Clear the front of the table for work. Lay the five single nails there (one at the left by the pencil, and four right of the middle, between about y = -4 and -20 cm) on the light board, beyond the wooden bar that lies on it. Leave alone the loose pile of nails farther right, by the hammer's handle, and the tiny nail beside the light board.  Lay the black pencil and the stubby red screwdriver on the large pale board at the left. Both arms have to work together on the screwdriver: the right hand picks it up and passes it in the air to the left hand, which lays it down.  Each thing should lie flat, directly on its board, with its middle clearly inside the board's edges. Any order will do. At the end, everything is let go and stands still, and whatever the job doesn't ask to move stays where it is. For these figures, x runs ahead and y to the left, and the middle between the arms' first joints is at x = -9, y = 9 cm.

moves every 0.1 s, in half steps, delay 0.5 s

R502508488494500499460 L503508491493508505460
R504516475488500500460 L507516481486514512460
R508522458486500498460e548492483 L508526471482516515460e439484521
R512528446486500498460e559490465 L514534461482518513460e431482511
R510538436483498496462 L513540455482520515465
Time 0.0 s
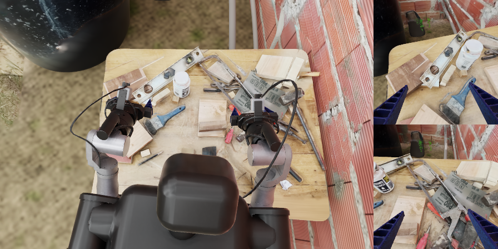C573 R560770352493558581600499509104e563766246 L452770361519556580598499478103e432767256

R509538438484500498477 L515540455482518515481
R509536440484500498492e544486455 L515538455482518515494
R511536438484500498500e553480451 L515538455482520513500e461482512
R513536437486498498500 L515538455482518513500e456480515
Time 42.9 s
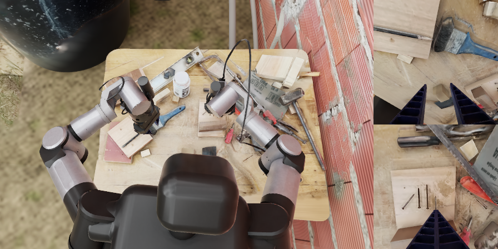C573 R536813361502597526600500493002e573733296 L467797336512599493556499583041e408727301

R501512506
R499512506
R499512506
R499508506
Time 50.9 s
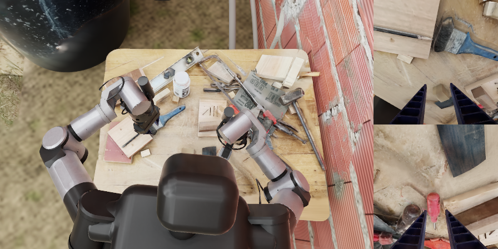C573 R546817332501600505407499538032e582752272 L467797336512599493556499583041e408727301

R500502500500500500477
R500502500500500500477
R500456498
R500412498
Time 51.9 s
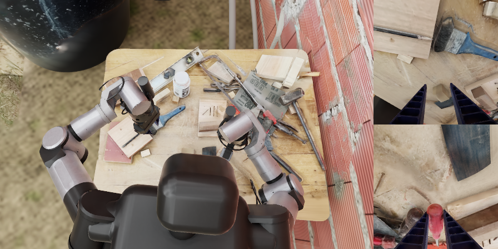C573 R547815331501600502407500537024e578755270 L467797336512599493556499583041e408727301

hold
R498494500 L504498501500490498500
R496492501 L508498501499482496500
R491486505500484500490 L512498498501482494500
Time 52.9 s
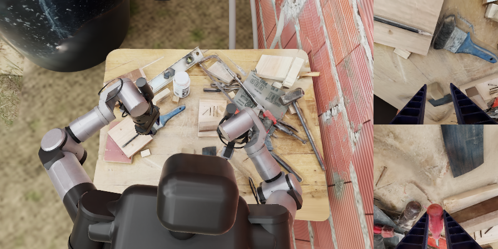C573 R546811331501600503404500529024e578754271 L469797336516599494546498589041e407728299

R485488506500462500490e532462527 L518498499499480496500
R487486506502462498490 L520496499501482494500
R483488507502462500490 L522496497501482494500
R484490504500462500490 L520498497501482494500
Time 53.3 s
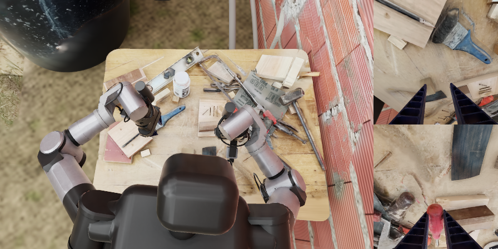C573 R542808332500600503400500498024e581750275 L473796335521598497531496595041e405730297

R483490507500462500490e514464528 L522498499501482494500
R483492507500464500490e517460530 L522498497501482494500
R487492508502462498490 L522496497501482494500
R483494507500462500490 L522496497501482494500
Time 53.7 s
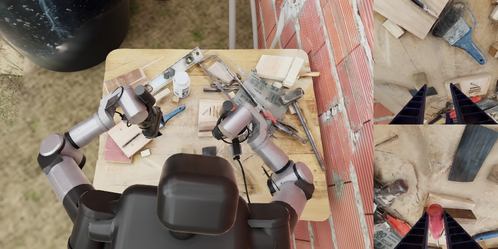C573 R539806333499600503405500470024e585745279 L476796335525597501516495599041e405732296

R483494507500464500490 L522496497501480494500
R481496507500464500490 L520498497501482492500
R479496505500462500490e498472525 L520498497501482492500
R479496505500464500490e498470525 L520498497499480494500
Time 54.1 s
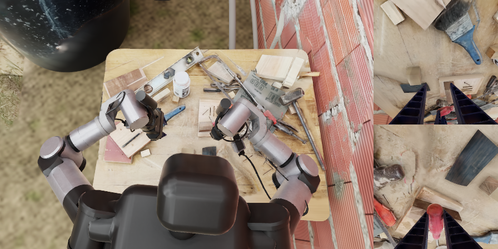C573 R536804334498600503415500447024e586740283 L479796335528596505503494600041e405734294

R485496508502464498490 L524496496501482494500
R483498507500462500490 L522496497501482494500
R479498505500462500490 L521496495501482494500
R479498507500464500490 L520496497501482494500
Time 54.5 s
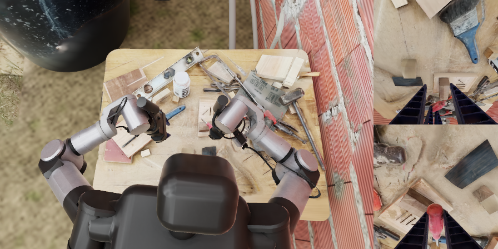C573 R531803334497600502436499423024e585736287 L483795334531594510486494599041e405737292

R479498505500464500490 L522498497501482494500
R481498507500464500490 L522498497501480494500
R479500505500462500490 L521496495499482494500
R477500506500462500490 L519498493499482494500
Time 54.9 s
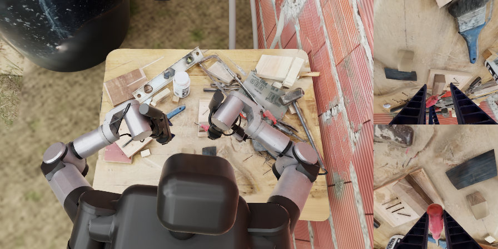C573 R528802336497600502456500410024e584733291 L487795334533593514474494596041e405739291

R479500505500464500490 L519500495501482494500e518526485
R479500507500464502490 L519500493499482494500
R479500505500462500490 L519498495499482494500
R479500505500462500490 L520496497501482494500
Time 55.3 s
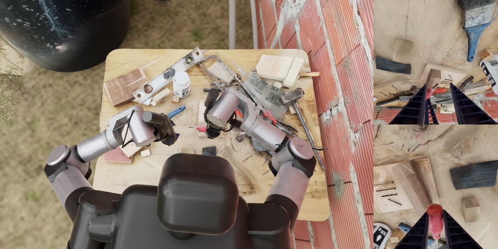C573 R524802337497600501483500402024e580731294 L491794334534592520459495591041e407742289

R479498505500464500490 L519500493501482494500
R481500507500464500490 L519500493499482494500
R479500505500462500490 L521500493499482494500
R481500505500468500490 L519498493500490498500
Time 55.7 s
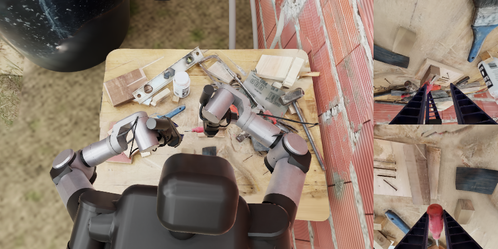C573 R520802338497600500511500401024e576729297 L494794334535590525447497585041e410747286

R483498505500472500490 L517500491
R486498504500476500490 L514498498
R486500504500478500490 L512500498e514508498
R486500502500478500490 L512500498e514508498
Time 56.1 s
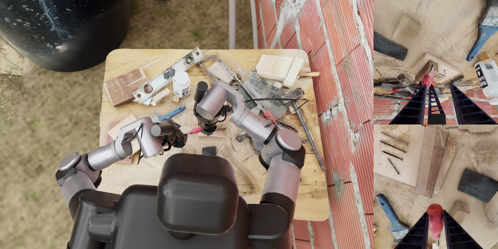C573 R516802338497600499538500408024e571728300 L498793334535588531435499576041e414750285

R484500502500476500490 L512500498
R490500503500484500490 L506500499
R494500501 L504500499
hold
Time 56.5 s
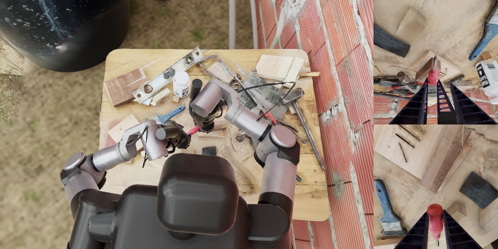C573 R513802339497600498558500419024e567726302 L501793332534588531433500574041e417752285

hold
hold
L507514505
L511526508
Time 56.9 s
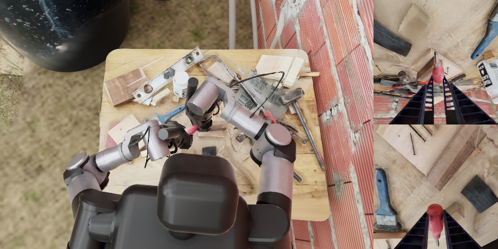C573 R511802340498600498567500425024e564725302 L502793332535588531433500574041e419753285

L511528508
L509522507
L507518505
L505514503
L505514503
L505514503
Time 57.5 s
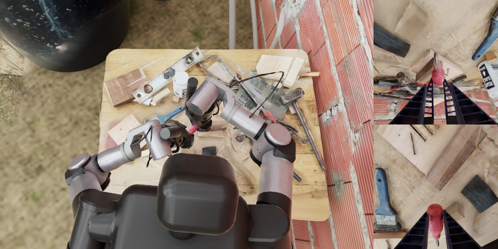C573 R511802340498600498567500426024e564725302 L504796334534588532433500574041e420753285

L507514503
L505512503
L504506501500500498460
L502502500500500498460
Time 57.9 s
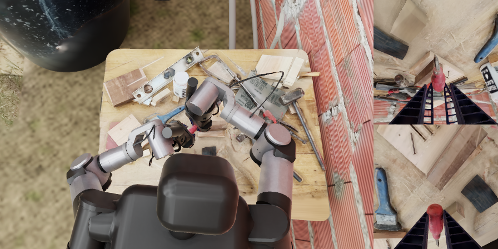C573 R511802340498600498567500426024e564725302 L505800335534589531433500574041e421754284

L500502498500500500473
L500500500500500500477
L500500500500500500477
L500500500500500500477
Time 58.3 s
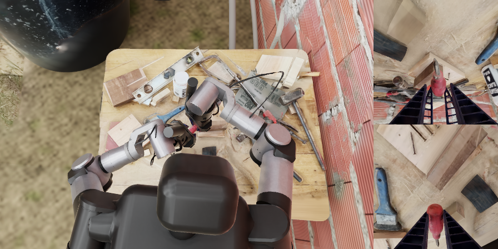C573 R511802340498600498567500426024e564725302 L506802336535588531433500574027e422754284

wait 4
R500500500498500500515
R500500500498500500515
R500500502500500500512
hold
hold
hold
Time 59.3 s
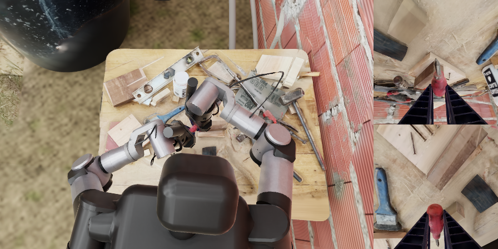C573 R511802339497600498567500426025e564725302 L506802336535588531433500574024e422754284

hold
R511496508 L491500491
R521490517502502500500 L479500483
R543486520503506495500 L457500482
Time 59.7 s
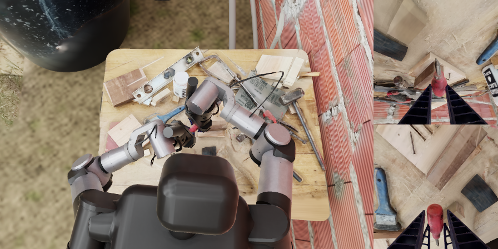C573 R511802339497600497567500426037e564725303 L506802336535588531433500574024e421754283

R559484515503504493500 L441498485
R566486498503504493500 L436498492
R564490480503504495500 L437498497
R561498464503504495484 L436498508e454490464
R557500461505504495484 L435498510e458488466
R554500455505504493490 L435498514
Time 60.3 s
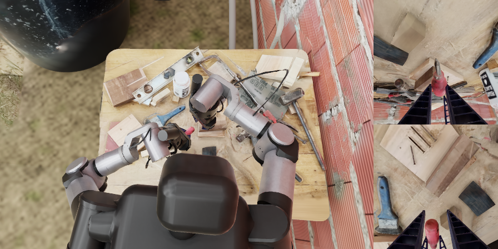C573 R517800343499600499566500425037e567724302 L500802333535589531433500574024e416754280

R554500453503502493500 L434498516
R554502453503502493500 L434500516
R554502453503504493500e556482469 L433500514
R553500451503504495500e556478467 L433500514
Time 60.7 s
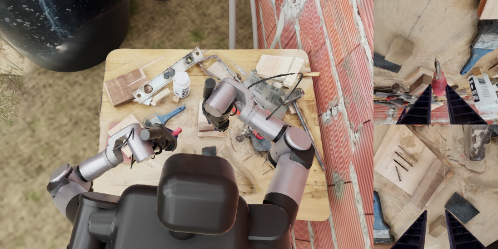C573 R531798338504600503563500422023e580723298 L485802333535589531433500575024e405750274

R553500451503502495500 L434500516e471482472
R553504451503502493500 L434500516e476484473
R552504454503504493500 L434500516
R552510454503504493500 L432502518
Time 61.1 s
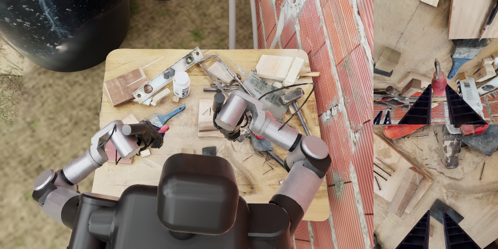C573 R541798330508600505560499420021e590722292 L474802335535588531434500575024e397746270

R552516454503504495500 L432504516
R548532458503504495500 L433512514
R543544465503504493500 L435518514
R528552473501504494500 L445526512e497502482
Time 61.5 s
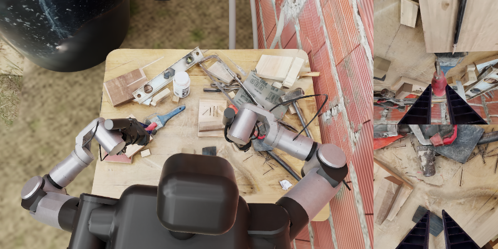C573 R552798321512599508558500419021e601719285 L461802338535588531434500575024e391742265

R520550483501502496500 L457528511e504510485
R513544490501502496500 L470528505
R509524491 L484514504
R503520495 L492514503
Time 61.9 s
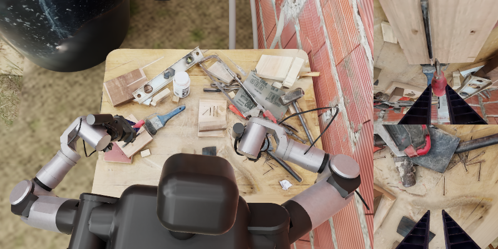C573 R562803314516598511556500417021e607718277 L448803341535588531434500575024e386737262

R504522499502502500500 L494516503
R505524495 L494518501
R503520495500502498500 L496516499
R504518497 L496514499
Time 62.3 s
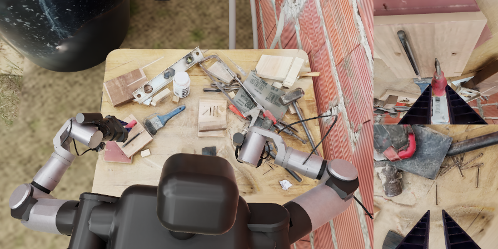C573 R565811311520597513555500416021e608721274 L440809342534589531433500575024e386738259

R504516497 L498514498
R504516497500502498500 L498512500
R502514498 L498512500
R501512496 L498510500
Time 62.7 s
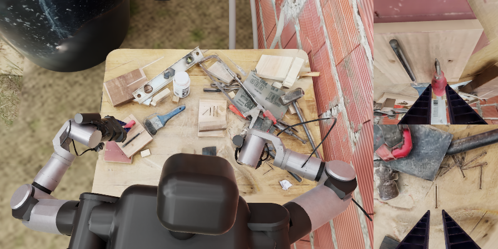C573 R566815311520597514554501416021e608723273 L438811343534588531433500574024e387739259

R504506497 L500506500
R502504498 L500504498
R502502498e499508494 L499504496
R502502498 L499504496
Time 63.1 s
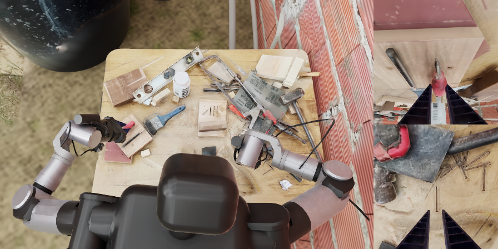C573 R566818311521597514553501415021e607725273 L437814343534589531433500574024e387739259

L499504496
L499504496
L499504496
L499504496
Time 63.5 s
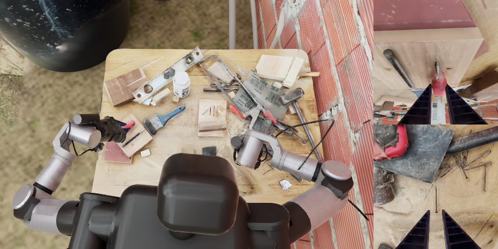C573 R566819311521597514553500415021e606726273 L437814343535588532433500574024e388740259

L499504496
R509528505 L499504496500500500515
R515554508 L499504496500500500515
R512540500500502498478 L499504496500500500513
R504514497500502498479
R498502498500500500491
hold
